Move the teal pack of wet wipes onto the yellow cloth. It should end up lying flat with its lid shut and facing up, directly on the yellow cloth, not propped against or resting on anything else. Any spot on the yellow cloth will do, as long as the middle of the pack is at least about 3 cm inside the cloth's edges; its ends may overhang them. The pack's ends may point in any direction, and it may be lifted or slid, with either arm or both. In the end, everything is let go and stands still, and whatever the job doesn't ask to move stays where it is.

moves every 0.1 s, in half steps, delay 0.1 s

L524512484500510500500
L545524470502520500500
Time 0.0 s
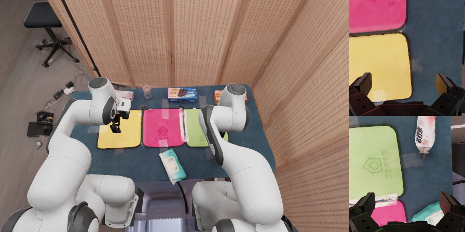C561 R559721352499600497494497400085e553635236 L433721359502600497495497400085e427635242

L552530464502522500500
L564538454504526501500
L570544449504528499500
L574548446506532499500
L577550442506534499500
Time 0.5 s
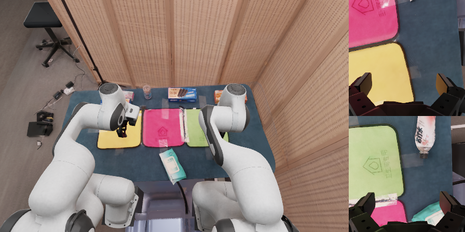C561 R559721352499600497494497400085e553635236 L444726352500600497480497402085e424637239

L577552442506534499500
L577552442506534499500
L575552442504534499500
L575552444504534499500
L573552443504534499500
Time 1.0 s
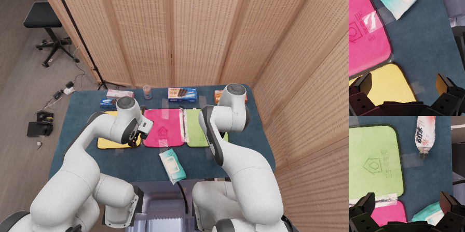C561 R559721352499600497494497400085e553635236 L459733343499600498460498408085e418639236

L574552446504534499500
L572552445503534496500
L572552445503534496500
L572552445500534498500
L574554446500534498500
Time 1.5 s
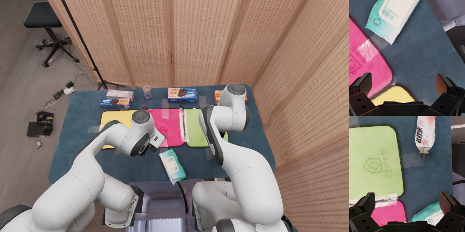C561 R559721352499600497494497400085e553635236 L473740333500600500442500418085e413639237

L576556448500534500500
L576558448498534500500
L576558448498534500500
L576558448496534499500
L576560446496534501500
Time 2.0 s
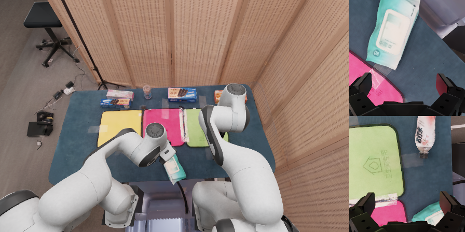C561 R559721352499600497494497400085e553635236 L487748324500600502427501432085e412636244

L574558448496532501500
L571552453496530501500
L563542462496524501500
L555536468496520499500
L548532473494518499500
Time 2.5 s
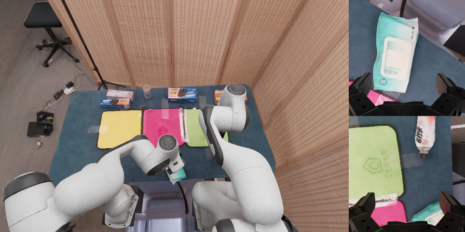C561 R559721352499600497494497400085e553635236 L498755316500600502416501446085e417632252

L542528476494514499500
L535526479496512499500e541488527
L530522482496510499500e538490522
L526520485496510499500
L522518490496510501500
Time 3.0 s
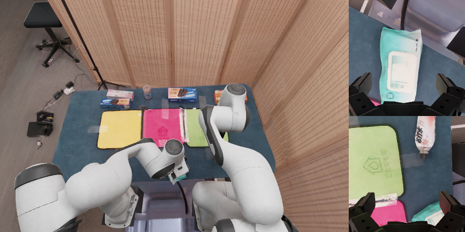C561 R559721352499600497494497400085e553635236 L503758312500600501412501452085e421630256

L522518492496508499500
L522518492496508499500
L518518493498506500500
L513514495
L511512496
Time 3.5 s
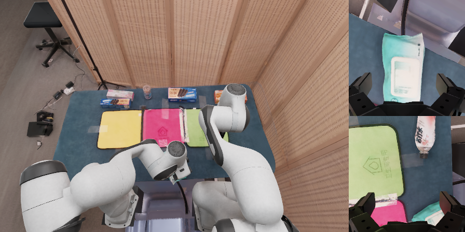C561 R559721352499600497494497400085e553635236 L505759311500600501411500455085e424629258

L509510498
L508510500
L506510499
L506510499
L504508501
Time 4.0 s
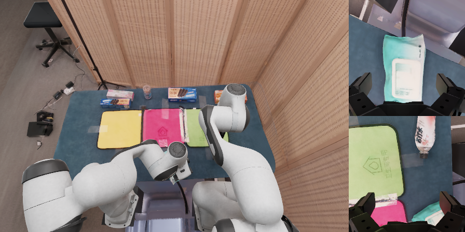C561 R559721352499600497494497400085e553635236 L506760311500600501410500456085e425629259

L502504500
hold
hold
hold
hold
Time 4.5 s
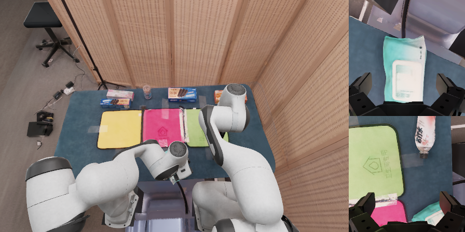C561 R559721352499600497494497400085e553635236 L507760311500600500410500456085e426628260

L511508478498500500466
L523520458495500497466
L535536438493502496470
L540548424491502496479
L534546431492502498487
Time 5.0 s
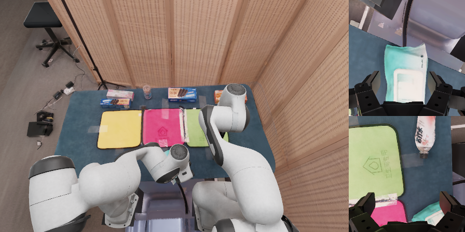C561 R559721352499600497494497400085e553635236 L510764305502600498410501457055e429628262

L534558435492500498500
L532568441492500498500
L528564451492498498500
L523576456490498500500
L520586463488496500500
